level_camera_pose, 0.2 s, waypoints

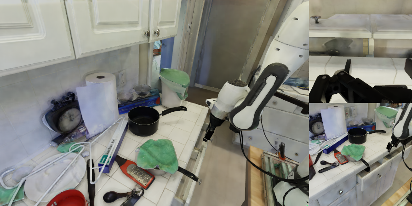R 322 561 616, -9 98 15, -47 9 -88, 88. Camera 598, 3 52 86, 100 -6 0
R580640404491598515453509412088

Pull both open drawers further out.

R579651407489598515453508412088
